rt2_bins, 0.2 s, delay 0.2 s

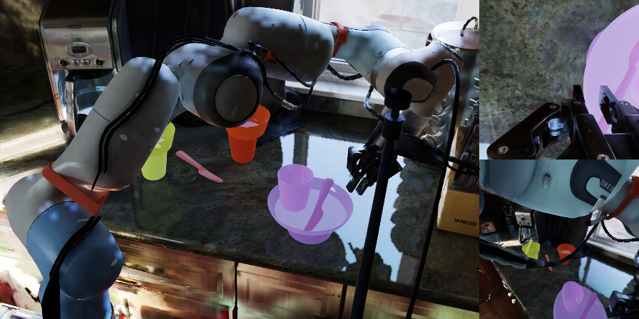R 478 -404 96, -22 38 -90, -45 78 43, 23. Camera -547 -463 889, 77 25 -59, 30 -95 0

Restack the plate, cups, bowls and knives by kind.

0 127 130 123 128 128 128 190
